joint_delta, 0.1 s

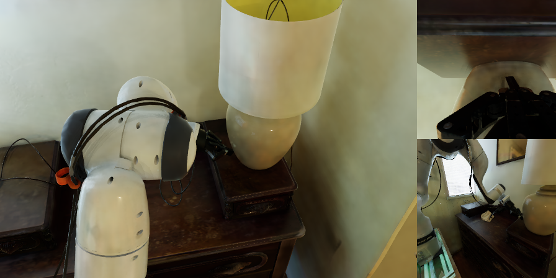R joints -24 24 7 -114 -79 123 130, 567 -346 155, -1 -84 -55, 100 1 -2, 0. Camera -265 -119 1018, 72 -14 -68, -18 -98 0

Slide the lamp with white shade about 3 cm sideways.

R492519493532492509477501
